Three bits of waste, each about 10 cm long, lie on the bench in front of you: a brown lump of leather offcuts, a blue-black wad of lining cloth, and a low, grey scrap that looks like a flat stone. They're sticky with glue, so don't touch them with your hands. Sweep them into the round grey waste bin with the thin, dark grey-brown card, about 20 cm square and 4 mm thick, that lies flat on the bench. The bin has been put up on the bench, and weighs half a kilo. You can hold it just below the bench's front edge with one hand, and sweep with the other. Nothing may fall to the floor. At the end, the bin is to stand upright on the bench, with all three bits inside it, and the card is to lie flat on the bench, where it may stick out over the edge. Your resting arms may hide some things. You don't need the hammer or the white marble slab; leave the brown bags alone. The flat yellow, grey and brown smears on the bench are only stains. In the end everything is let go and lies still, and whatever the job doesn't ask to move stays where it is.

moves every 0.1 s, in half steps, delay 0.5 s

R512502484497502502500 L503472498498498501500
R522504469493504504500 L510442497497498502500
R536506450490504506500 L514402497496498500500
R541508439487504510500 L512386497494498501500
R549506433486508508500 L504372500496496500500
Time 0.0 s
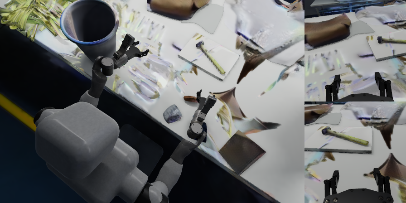C572 R586719338542525587590499456072e516716212 L493695399565530569572501431072e408716302

R548504431486508508500 L487372505492494509500e427374671
R548506431484506509500 L460372511489492513500e421354663
R551506429484506509500 L432372518486490515500e422346649
R550506430486508508500 L388390530485488518500e398352616
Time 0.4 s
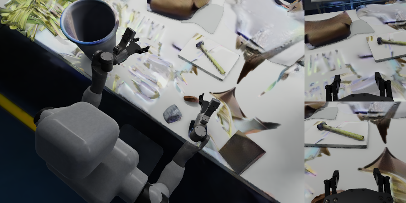C572 R590720331542532585589501455072e518716209 L495684398564534569573499432072e414713309

R550506430486508508500 L356408539485488518500e376360585
R548506431484506509500 L329428547486486515500e354374547
R551506429484508509500 L319444553488486511500e348390513
R551508429486508508500 L336462555493486508500e365414481
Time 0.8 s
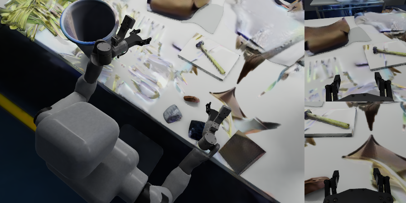C572 R599722317543545578587502451072e522714205 L496668398565534568573495432072e406701327

R550508430487508510500 L365488543492490507500
R549510428485508511500 L374504538490492506500
R550508430484506509500e546464464 L374510538490494506500e400428442
R551506429484506509500e548458463 L372518539492492507500e411430438
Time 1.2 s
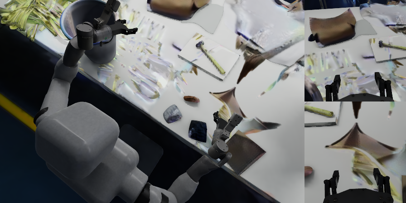C572 R607724305543554572585502447072e527711201 L480658401561545565575494434072e391684339

R553510424482508508500 L374522538490492506500
R549510428483508510500 L377528534488492507500
R550510430484508509500 L375526535490492506500
R550506430486508508500 L372528534490494506500
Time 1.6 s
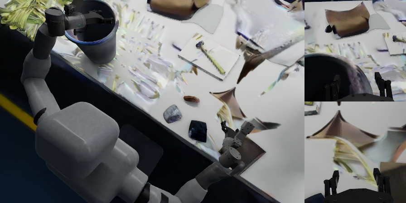C572 R618726290541566563582503443072e535706195 L448653411554552566579493440072e365668332

R549506428485506511500e544440468 L359532539487494505500e477464472
R547508429485506511500e544436468 L353532541485494506500e485468481
R545512430483506507500 L354532540485492506500e494476494
R536512442485506506500 L383526530489494504500
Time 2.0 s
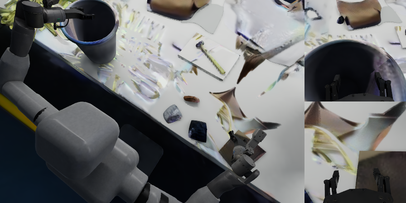C572 R627729275539575553579502439072e544698189 L424656418550557565582493443072e352657321

R530508455488504507500 L420516521494496501500
R517502477493502504500 L463506512
R508500491 L489502504
hold
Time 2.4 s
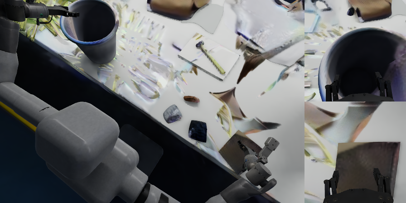C572 R637730262536583544576502435072e552688184 L400660425546563563584493446072e348652317

hold
hold
hold
R517506513503500498500 L503508510500500500493
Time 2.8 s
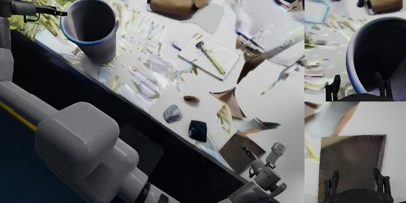C572 R641731255534587537575500433072e556682183 L386663428543566561585492449072e348650317

R532510528507500496500 L504518519500500500493
R547518542508502493500 L505532525498500501486
R557522551508502493500 L510536529498498501490
R556522558510500494500e530496557 L513536527498498501485
R558520557509500492500e528492560 L514534524498500501490
R550528543506500494500 L511528519498500501487
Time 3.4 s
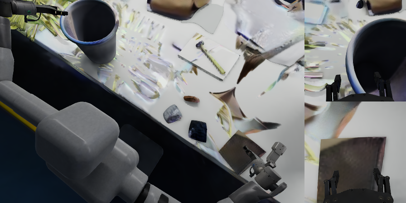C572 R644732256534586538575500433072e557682184 L387664429544566561585491448069e349650318

R539530540505500497500 L509524516498500501492
R526534529 L504518511498500501491
R515536522 L502514508499498503494
R507534512 L500506504501498502460
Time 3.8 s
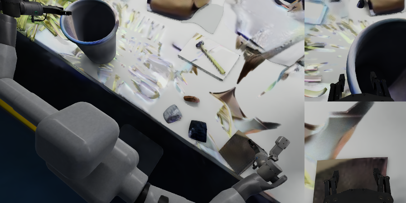C572 R655736266539581543574500433072e561682194 L390669435544566561585491449052e350648320

R502530508 L501504502500500500463
R499524505 L500502500500500500476
R498520504 L500502500498500501492
R499514503 L500504500498500501492
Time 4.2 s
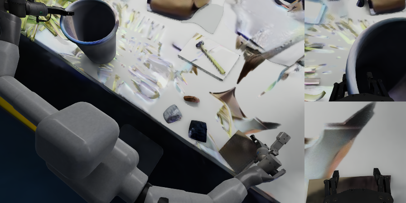C572 R662743272542579545574499433072e564682205 L391673438544566561585491449039e352647322

R499512503 L499502498500500500492
R497512502 L499502498
R494510501
R493510500
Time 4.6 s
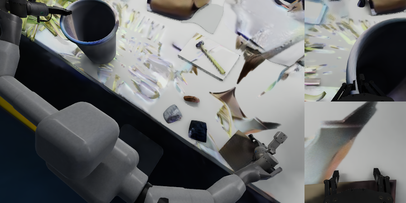C572 R663748274541579545574500433072e565683208 L392673438543566561585491449008e352647322

R493510500
R491510501
R491510501
R493510500
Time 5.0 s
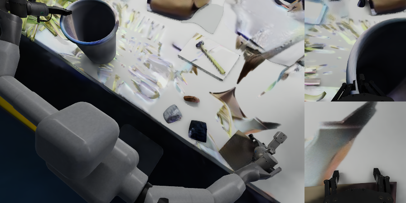C572 R664749274542578546574500433072e565683209 L392673438543566561585492449008e352647322

R495510499
R495510499
R495510499
R495510499
R495510499
R495510499
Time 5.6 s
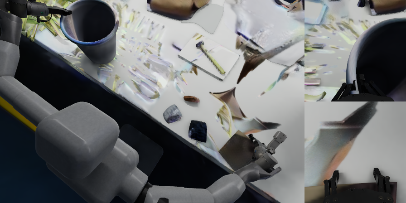C572 R664749274542578546574500433072e565683209 L392673438543566561585492449008e352647322

R493506500 L500496500
R492502498 L500490500
R490498494 L497482499
R490496487 L497474499
R490496478500504500500 L497468495507500496493
R491496473501508497500 L498464489512500493493
R493496467499512498500 L496464484514502492493
R492496463499516498500 L497464483514502492493
R491496459500520500500 L495464482513502490493
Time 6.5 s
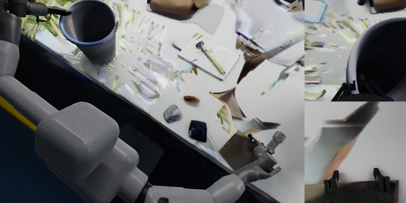C572 R662749274541579546574500433073e564683208 L391673437543568560586491449008e351647322

R486496460502520499500 L495464482515502489493
R485496458502522499500 L497466486514500492493
R482496457502522499500 L497468488512500493493
R481496458502522499500 L504470495509502495493
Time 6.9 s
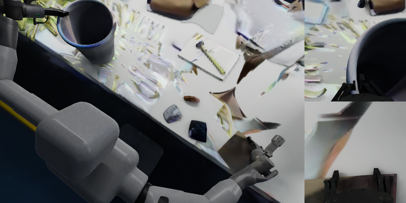C572 R660749269544579543570500428073e561686202 L389671434544564563586491449008e349650318

R479496459499524498500 L504474502508502498493
R478496462502524499500 L505476504506502499493
R476496466502522499500e461528492 L505476504505500497493
R478496466502520499500e467522491 L505478504505500497493
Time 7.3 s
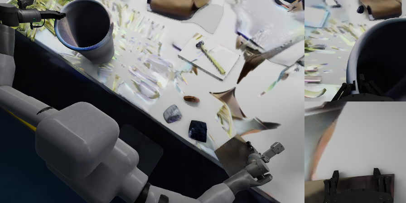C572 R657749260550579536558500418073e554692197 L387669430547559566585490449008e346654312

R479496468500518500500 L506478506506502499493
R483496475500514500500 L505482504
R488496484502512499500 L502490503
R494496490502506499500 L501496502
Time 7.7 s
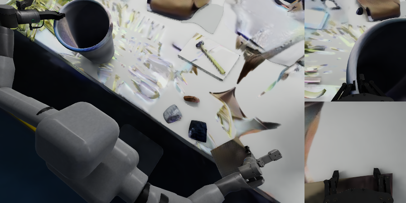C572 R653749253555579528545500411073e547699196 L387669429547558567585490448008e345655311

R498496497e500496488
R501496497e505494488
R503498498
R503498498
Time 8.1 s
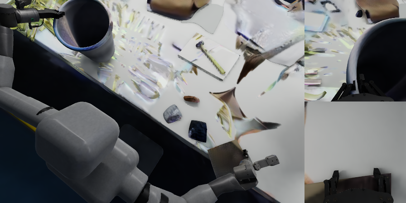C572 R648749246558579520532500405073e540704196 L387666429548556567585491447008e346655311

R503496498
R502496499
R502496499
R502498499
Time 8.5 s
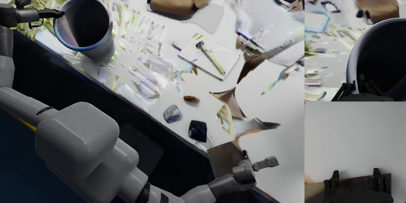C572 R647749246558579520531501405073e539704195 L387666429548556568585491448008e346655311

R502498499
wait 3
R503484501497498495500 L495500471
R505472501495494491500 L490500443500502500493
R499464498494488485500 L483500415500504500493
R490462494492484482500 L481498398500504500493
R472470484487480477495e477470416 L476502387500504500493
R462472478484478472495e468460403 L473502384
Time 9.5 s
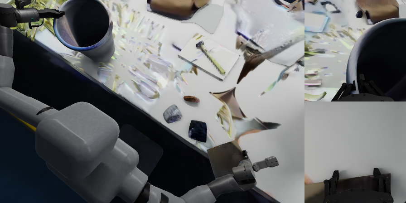C572 R647748245559579519531500405073e539704194 L387666428548556568585491447008e345656310

R448484470480476470493 L467504385500502500493e486508388
R441488469481474472495 L462504386e493494379
R439490466481474472493 L457506384
R439490466480474470495 L456506387
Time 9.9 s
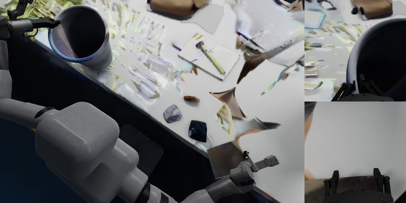C572 R647742245564574520537493407073e537703189 L385665414550556566583491445008e342662300

R436492465481474472493 L456506387
R436490465481474472495 L453506386
R438492464481474472493 L457514393
R441494465483474471495 L462522402497498502493e546474395
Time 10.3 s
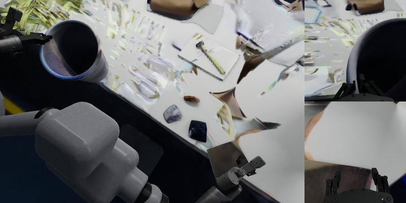C572 R638735240577558526549471418064e527693169 L378665387552555565581491443008e340665275

R442502464483476471494 L474546423495500503493e543480418
R442510464481476472500 L484568440491502505493
R442520464482476473500 L500598463490504503493
R445524465482476473500 L510614478490506503493
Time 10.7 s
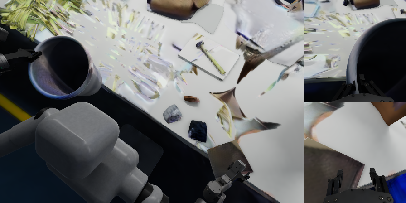C572 R626731234584543535554449433056e516682156 L370665364552555565581491442008e345664253

R448530465482478473495 L521620484489506502493
R448528465481478472495e477498500 L525620483491506501493
R448528465483476471494e478504501 L529622483493506500493
R451528466484478472500 L531622482493506500493
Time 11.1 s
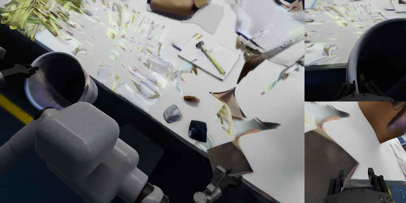C572 R615729228584527547550429451050e507673150 L366675350551558563580493441008e353663238

R454530469484478472500 L534620483493508500493
R457528474484478472500 L534620483495508499493
R469536478484478472500 L531616482495506499493
R479540487484478472500 L529612483495506499493e504514502
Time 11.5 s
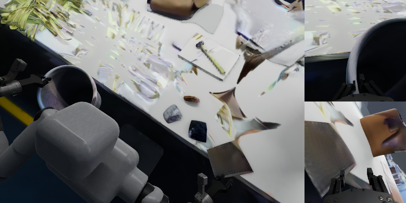C572 R604733222579514559539413469045e503669148 L369699348552562558578493437008e357667234

R492544493486480476500 L526594485495504499493e498508508
R499546498489482476500 L523580484493504500493
R503540501491484480500 L515544489
R504536502491488484500 L509516495
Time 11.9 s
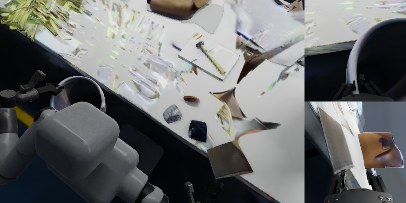C572 R595738217570505571522404485043e503671149 L374722345554565554574494433008e360672233

R504520502495494491500 L503504498
R502508503 L502504496
L502504496
L502504496
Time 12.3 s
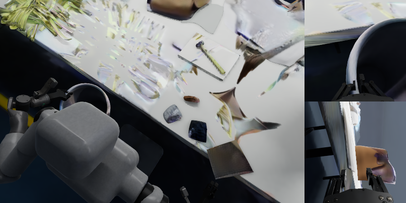C572 R592746215559500581505400497043e509678152 L378739343555567550572492431008e361675234

L502502496
hold
hold
hold
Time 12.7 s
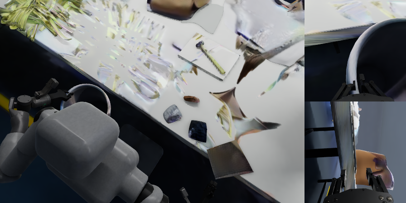C572 R593749215556500583500400500043e513682155 L379740343556567550572492431008e360675235

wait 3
R509500511500500500494 L509522499500504500493
R517500525500500500494 L518544499500510500493
R526498538500500500487 L530566499500514500493
R529496546500500500490 L535576501500516500493
R528494544502500499486 L541584499499518498493
R525494539502498499490 L541588499499518498493
R519496528502498499490 L542588501500518500493
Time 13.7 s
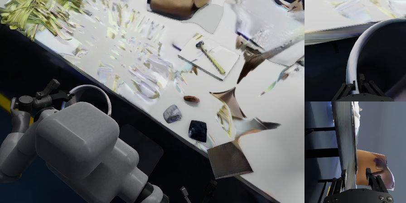C572 R593750216556500583500400500041e513682155 L379742342556567549571491430008e360676235

R515498522502500499495e501514509 L542588501500518500493
R506502510501500502481e494510506 L552572507499516498493
R504498502501502502483 L560560512499512498493
R503498498500502500492 L575538522502508499493
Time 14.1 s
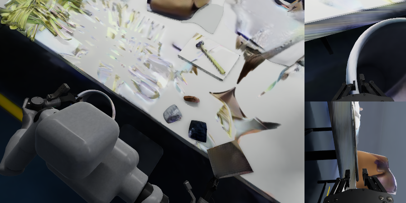C572 R599750225556500583500400501024e515685157 L387759342562567541562491422008e359682242

L584524526
R501486502 L596512530
R500474504498500501500 L600506533
R497452523497498506497 L599504524
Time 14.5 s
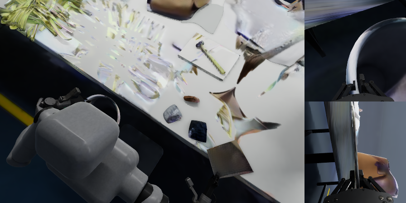C572 R601749228555500583500400500006e516687159 L396775342566567534552491415008e359690250

R494436538495496512497 L600502517
R487414563493494516497 L600500498
R483404574490492519497 L600496489
R476396587491490524497 L599496476
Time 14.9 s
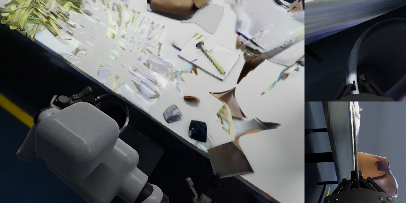C572 R601748229556501583501400500004e515685158 L413781347566567532551491414008e363697255

R474400591489490525497 L598496469
R479404600487488526497 L598494462
R486410605486488529497 L596494459e523508487
R494414610485488530497e566494515 L593494453e520506486
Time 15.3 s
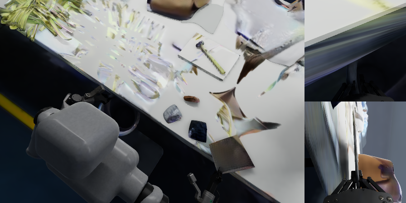C572 R600736238554511583512401505004e513675152 L431782349566567533551491414008e369702256

R498420614483486531497e591504531 L590496448
R493420620484488528497 L590496444
R482426621483488526497 L590492444
R453436615484486528497 L590492444e516506496
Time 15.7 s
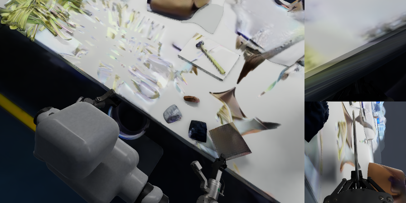C572 R597718256545530584533407516004e518664148 L450782342566567533551491414008e375705253

R439440607483488526497 L591492446e512508505
R417446592483488526497 L588494445
R403450581483488526497 L585496447
R393456571479488528497 L571496455e517512509
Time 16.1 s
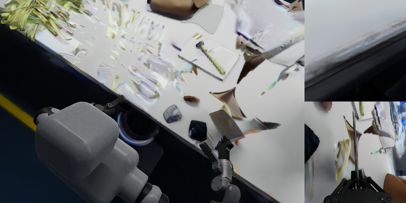C572 R595705277529551581554421530004e536661155 L466782332566568533551492414008e380706249

R389458564476486527497 L560496463e505512520
R398462563475486528497 L532498479
R406466561475488528497 L514496492
R428474555477490525497 L504496502
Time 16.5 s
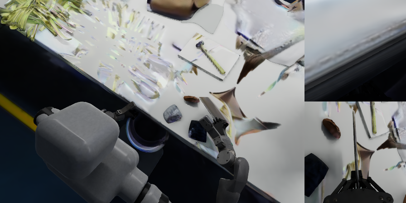C572 R581696297510566574567440544004e558651170 L483782321566567533551492414008e384708248

R441482550481490523497e511436595 L504496502e484504525
R471492530489496513497e503464554 L504496502e484504525
R496498509 L505496501
L504496500
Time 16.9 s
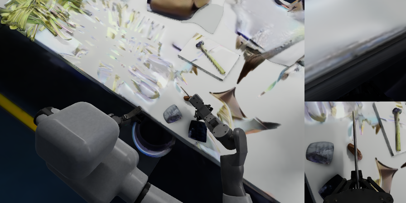C572 R561689308490577563574463557004e569637186 L492782315567567532551491414008e387709249

hold
hold
hold
hold
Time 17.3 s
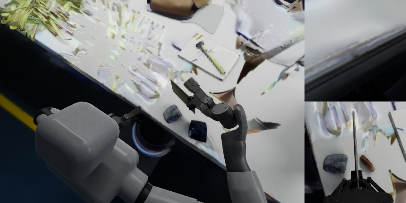C572 R549685318475582552575482564004e572625204 L492782315567567532550491414008e385710252

hold
hold
hold
R503524505497500502497
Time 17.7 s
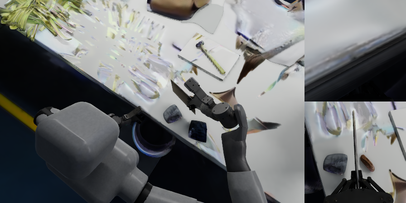C572 R549685318474582552575483564004e572625204 L492782315567567532550491414008e385710252

R507548508494500506497
R509568508492500509497
R509574508492500509497
R506562503493500504497
R502548499495500503497
R492528493496500505497e506524503
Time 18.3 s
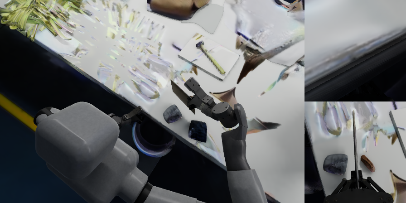C572 R550688318473582551575484565004e572625205 L492781315567567532550491414008e385710253

R488516486494500506497e504524495
R477504481493498508497
R474502475493498508497
R469500467492498509497
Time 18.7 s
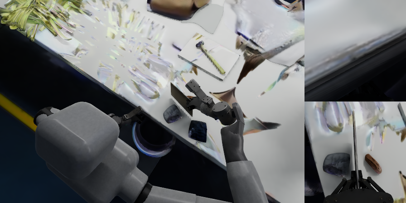C572 R551700320469583547575491565004e573627210 L492781315567567532550491414008e385710253

R467502459488498511497
R467504454487498514497
R467506450486500515497
R468506452487500514497
